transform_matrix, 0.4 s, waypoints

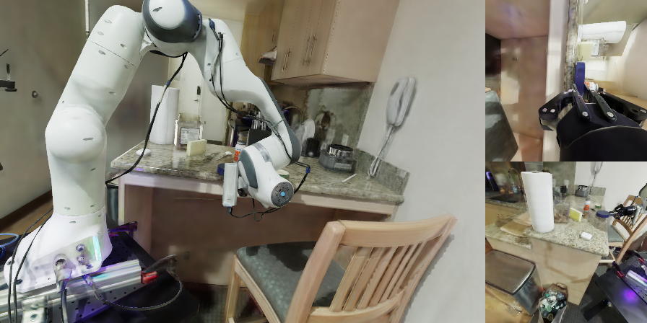R 501 -86 17, 48 85 -23, 13 19 97, 21. Camera -199 -658 336, 75 60 -28, 65 -75 15
matrix: -0.871 0.127 0.476 0.501 0.492 0.188 0.850 -0.086 0.018 0.974 -0.226 0.017; gripper: 0.021

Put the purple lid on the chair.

matrix: -0.867 0.101 0.489 0.507 0.499 0.177 0.848 -0.092 -0.001 0.979 -0.204 0.014; gripper: 0.011
